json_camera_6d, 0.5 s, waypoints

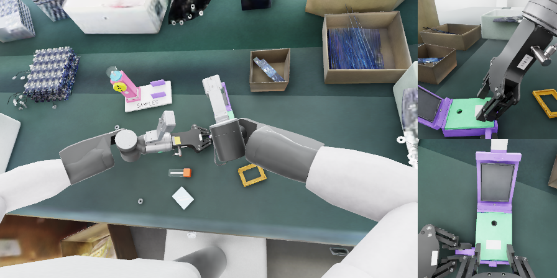R 55 -36 747, 7 -12 99, 96 -26 -10, 39. L 15 -7 779, 95 -10 29, 20 91 -37, 10. Camera 737, -18 -33 -92
{"right": {"position": [0.055, -0.036, 0.747], "rotation": [-0.264, -0.959, -0.099, 0.962, -0.255, -0.096], "gripper": 0.039}, "left": {"position": [0.015, -0.007, 0.779], "rotation": [0.222, -0.409, -0.885, 0.205, 0.907, -0.368], "gripper": 0.010}}

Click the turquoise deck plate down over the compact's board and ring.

{"right": {"position": [0.056, -0.035, 0.750], "rotation": [-0.264, -0.959, -0.102, 0.962, -0.255, -0.096], "gripper": 0.000}, "left": {"position": [0.015, -0.007, 0.779], "rotation": [0.222, -0.409, -0.885, 0.205, 0.907, -0.368], "gripper": 0.000}}
